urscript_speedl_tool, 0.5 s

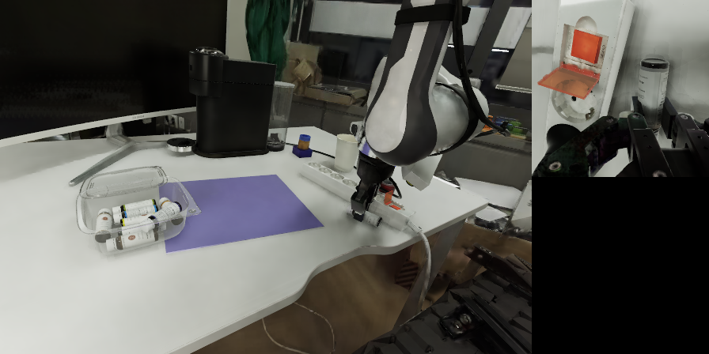R 262 318 518, 11 98 16, -61 19 -77, 23. Camera 334, 5 44 90, 99 -12 0

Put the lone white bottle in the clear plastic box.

speedl(in_tool([-0.040, 0.043, -0.151, 0.00, 0.00, -0.03]), a=5)
rq_move(255)
